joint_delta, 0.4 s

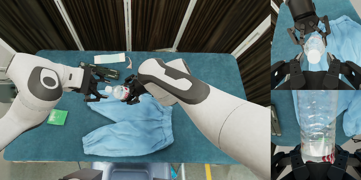R joints -29 22 50 -125 47 135 16, 488 66 182, -17 73 -66, -98 -22 0, 60. L joints -15 -13 15 -143 -51 129 84, 471 131 263, 15 -65 -75, -98 1 -21, 51. Camera 252 -17 865, 36 3 -93, 12 -99 1

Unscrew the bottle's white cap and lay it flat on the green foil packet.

R500500500500500500500460 L500503500506500497501499
